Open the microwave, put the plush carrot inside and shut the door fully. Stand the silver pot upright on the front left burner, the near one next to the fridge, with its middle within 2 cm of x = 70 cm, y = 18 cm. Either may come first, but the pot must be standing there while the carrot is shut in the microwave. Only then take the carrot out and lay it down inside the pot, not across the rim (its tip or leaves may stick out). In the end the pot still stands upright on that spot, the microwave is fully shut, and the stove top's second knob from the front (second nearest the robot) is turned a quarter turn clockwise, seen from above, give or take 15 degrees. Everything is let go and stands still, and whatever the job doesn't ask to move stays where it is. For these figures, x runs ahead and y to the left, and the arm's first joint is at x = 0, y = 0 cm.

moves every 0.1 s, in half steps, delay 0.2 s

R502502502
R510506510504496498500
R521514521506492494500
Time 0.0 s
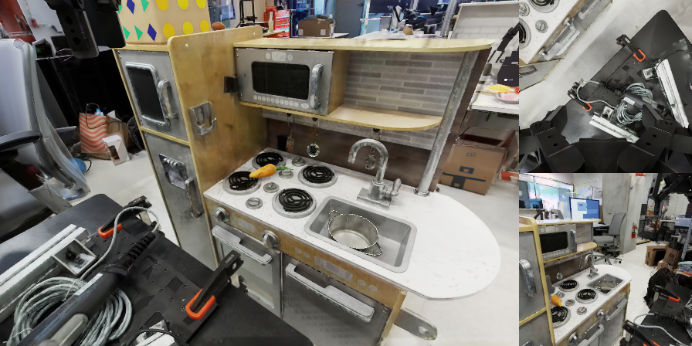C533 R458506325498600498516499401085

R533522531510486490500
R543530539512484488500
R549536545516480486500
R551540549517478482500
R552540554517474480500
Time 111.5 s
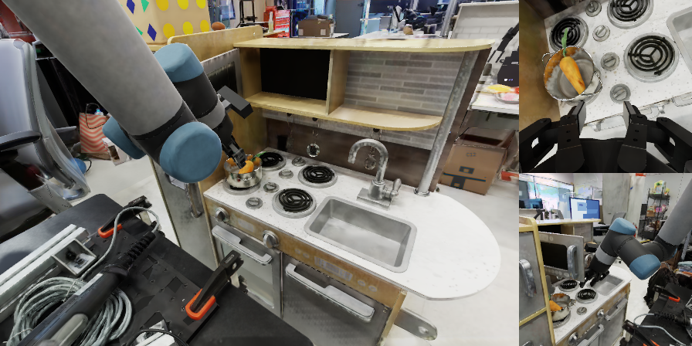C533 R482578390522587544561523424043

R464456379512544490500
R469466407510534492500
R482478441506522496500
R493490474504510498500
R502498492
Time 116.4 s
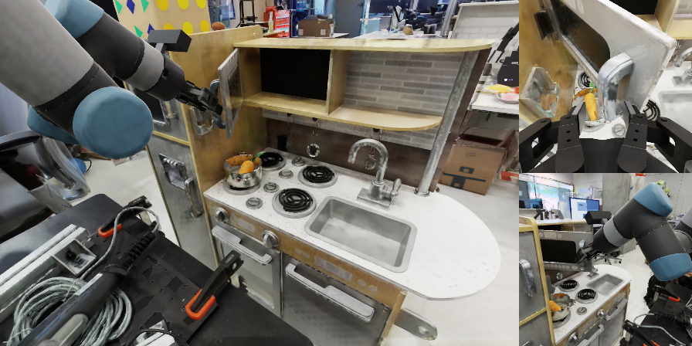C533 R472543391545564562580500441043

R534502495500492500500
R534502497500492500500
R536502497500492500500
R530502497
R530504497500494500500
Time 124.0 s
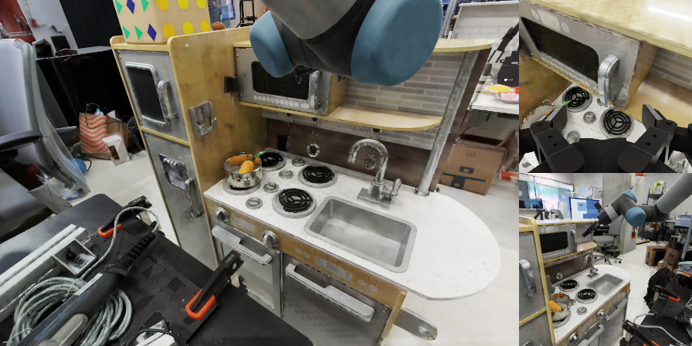C533 R535533401502564577600500498085

R499478474
R499478474
R499482480
R500490488
R500496498
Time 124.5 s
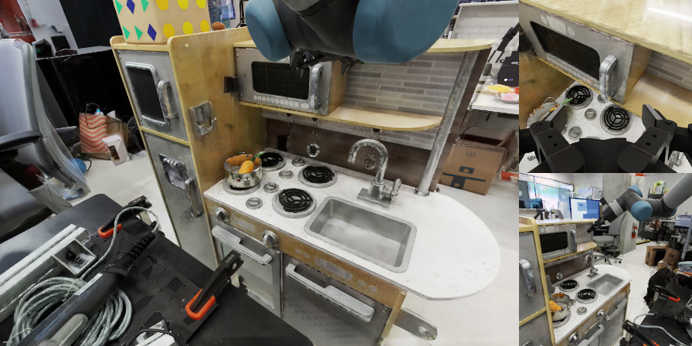C533 R534528396502564577600500498085

hold
hold
hold
hold
hold
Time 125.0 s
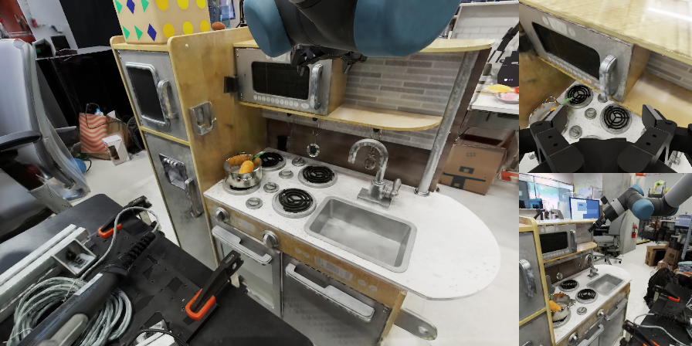C533 R535528395502564577600500498085

hold
hold
hold
hold
hold
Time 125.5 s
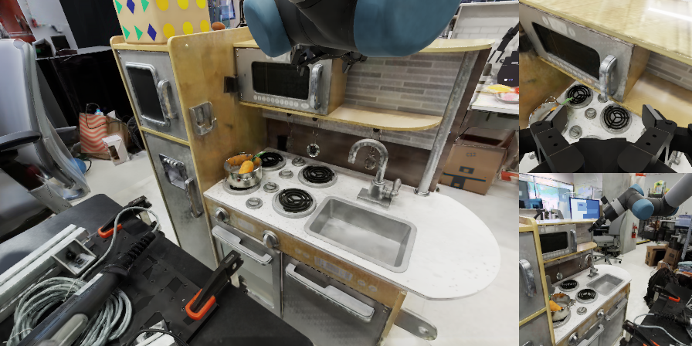C533 R535528395502564577600500498085

hold
hold
hold
hold
hold
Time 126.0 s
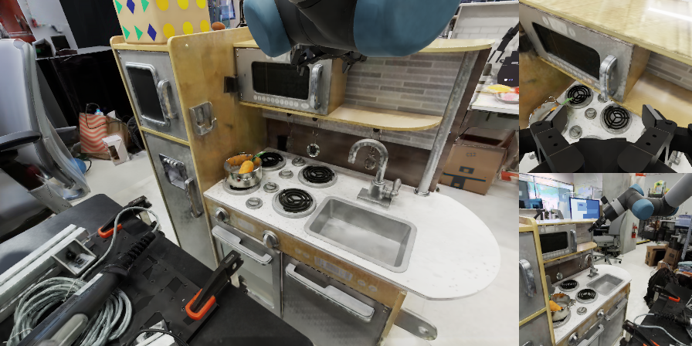C533 R535528395502564577600500498085

done
